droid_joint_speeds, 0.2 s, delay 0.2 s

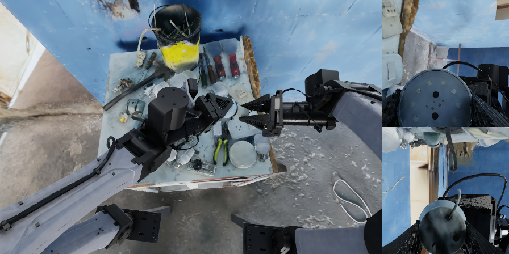R joints -5 100 68 -57 -74 91, 319 -91 187, 9 96 -28, -100 9 1, 35. L joints -32 77 41 14 17 -74, 323 -35 201, 59 -72 -36, 11 -38 92, 53. Camera 96 9 613, 37 8 -92, 10 -99 -5

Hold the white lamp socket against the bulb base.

[-0.02, 0.08, 0.10, -0.21, 0.00, -0.20, 1.00, -0.01, 0.00, 0.00, -0.01, -0.03, 0.00, 0.54]
